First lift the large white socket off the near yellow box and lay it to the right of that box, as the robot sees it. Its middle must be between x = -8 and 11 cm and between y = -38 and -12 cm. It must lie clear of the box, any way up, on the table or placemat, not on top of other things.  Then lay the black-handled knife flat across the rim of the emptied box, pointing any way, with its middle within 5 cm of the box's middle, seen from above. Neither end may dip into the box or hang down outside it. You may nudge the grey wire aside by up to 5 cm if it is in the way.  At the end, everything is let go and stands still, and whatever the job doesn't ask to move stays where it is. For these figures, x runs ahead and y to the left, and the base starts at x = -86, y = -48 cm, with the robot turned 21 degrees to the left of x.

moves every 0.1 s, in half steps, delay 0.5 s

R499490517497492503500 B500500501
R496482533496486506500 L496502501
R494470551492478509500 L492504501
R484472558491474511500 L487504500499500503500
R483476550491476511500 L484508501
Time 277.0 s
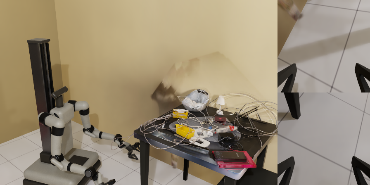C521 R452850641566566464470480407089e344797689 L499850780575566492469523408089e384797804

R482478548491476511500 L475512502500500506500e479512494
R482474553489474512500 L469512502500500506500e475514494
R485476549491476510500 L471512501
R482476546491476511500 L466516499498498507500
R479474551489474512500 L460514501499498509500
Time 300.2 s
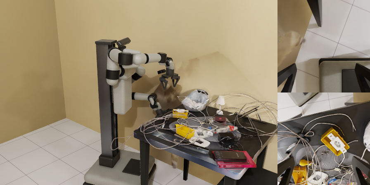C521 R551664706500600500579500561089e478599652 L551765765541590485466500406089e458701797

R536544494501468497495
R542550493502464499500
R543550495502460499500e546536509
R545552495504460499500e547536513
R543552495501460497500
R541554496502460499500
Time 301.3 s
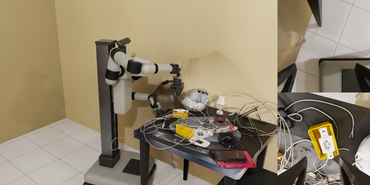C521 R563680702501600501545498589049e491611653 L551765765541590485466500406089e458701797

R508530499500492500500
R507520502500494500500
R506514504
R504514505
R503514501
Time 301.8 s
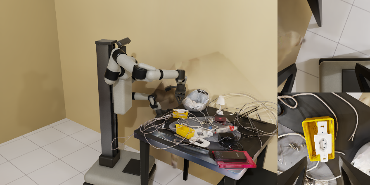C521 R570690701501600503526496597049e499620656 L551765765541590485466500406089e458701797

R504514501
R504514501
R503512501
R503504503
hold
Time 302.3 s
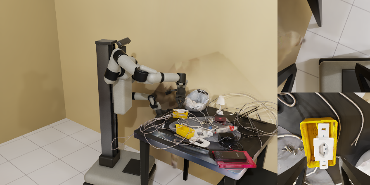C521 R571696701501600503521497598049e500624656 L551765765541590485466500406089e458701797

hold
hold
hold
R504508501
R504518501
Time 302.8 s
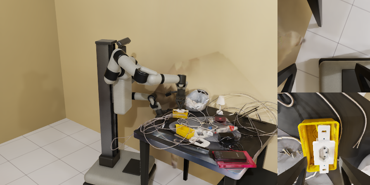C521 R571699701501600503521497598049e501626657 L551765765541590485466500406089e458701797

R503522501
R501516502
R501512502
R501512502
R500514500
R500510500
R500506500
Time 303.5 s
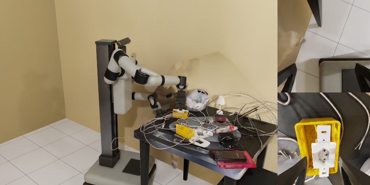C521 R572702701501600503521497598049e502628657 L551765765541590485466500406089e458701797

R501504502
hold
hold
hold
hold
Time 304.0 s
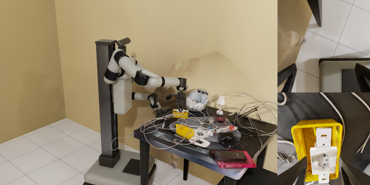C521 R572705701501600503521497598049e502630657 L551765765541590485466500406089e458701797

R500498500500500500479
R500498500502500499479
R500498500502500499489
R499498498500500500493
R499498498500500500493
R499498498500500500493
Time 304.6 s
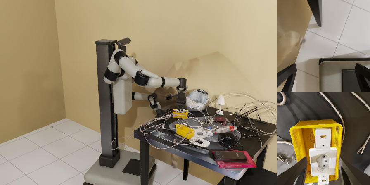C521 R572705701501600503521497598049e502630657 L551765765541590485466500406089e458701797

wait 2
R500484500
R500470500
R497450497500504500490
R495436491500508500490
R487446481498518501490
R479462471498528501490
R470474464498534501490
R468478458498538501490
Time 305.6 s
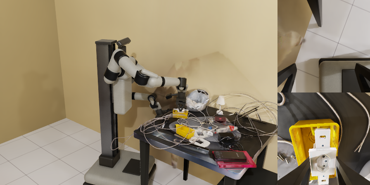C521 R572703702501600505521495598036e501629657 L551765765541590485466500406089e458701797

R470478458500540500490
R469480460500542500490
R468484458500542500490
R469484460500540500490
R471488459502540499490
